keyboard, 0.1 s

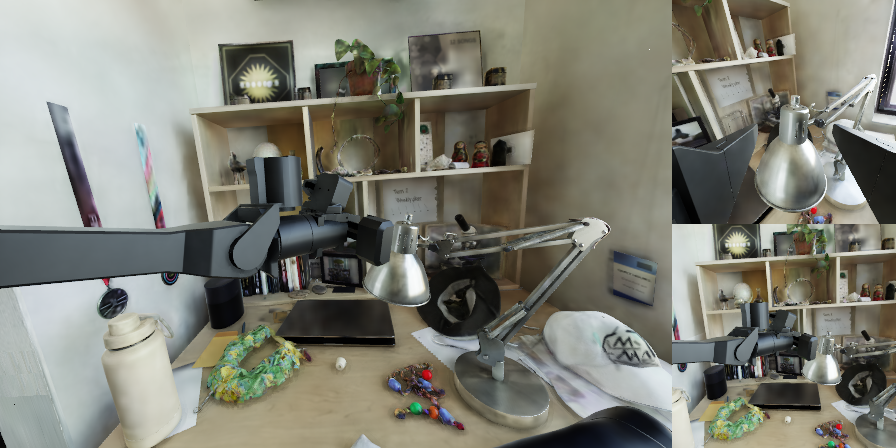R 55 83 415, 75 6 66, 64 13 -75, 68. Camera 480, -1 19 98, 100 7 0

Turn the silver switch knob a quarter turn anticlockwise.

> d5 f1 w3 i1 l1
